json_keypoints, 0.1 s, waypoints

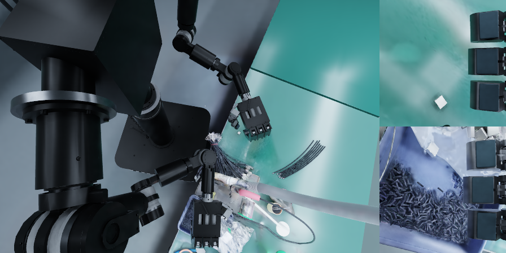R 369 -433 53, -4 12 -99, 51 86 9, 26, tips -111 -66 130, -99 -99 125, -75 -117 126, -53 -136 118. L 458 0 71, 0 12 -99, 92 -38 -5, 29, tips -113 68 129, -100 102 127, -77 121 127, -53 138 119. Base. Camera 252 -312 920, -6 31 -95, 98 19 0
{"right": {"points": [373.4, -448.0, 172.1, 357.6, -452.7, 51.0, 380.7, -413.5, 55.1], "thumb": [-111.3, -65.9, 130.3], "index": [-98.7, -98.8, 125.5], "middle": [-74.6, -116.9, 126.2], "ring": [-52.6, -136.0, 118.4]}, "left": {"points": [458.2, -14.6, 190.5, 480.4, -9.7, 70.1, 435.4, 8.9, 72.5], "thumb": [-112.6, 68.0, 129.0], "index": [-100.0, 101.7, 126.9], "middle": [-76.8, 121.0, 127.3], "ring": [-53.0, 138.1, 119.2]}, "base": [0.0, 0.0, 0.000]}

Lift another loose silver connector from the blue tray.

{"right": {"points": [363.7, -450.8, 155.7, 347.4, -453.1, 33.8, 377.5, -409.3, 40.8], "index": [-102.8, -104.4, 130.3], "middle": [-79.2, -123.4, 130.6], "ring": [-56.6, -142.3, 122.7]}, "left": {"points": [459.2, -14.0, 190.8, 480.5, -9.6, 70.3, 435.8, 8.8, 72.8], "thumb": [-112.6, 68.4, 128.7], "index": [-99.9, 101.6, 126.8], "middle": [-76.5, 120.7, 127.2], "ring": [-52.9, 137.9, 119.1]}}
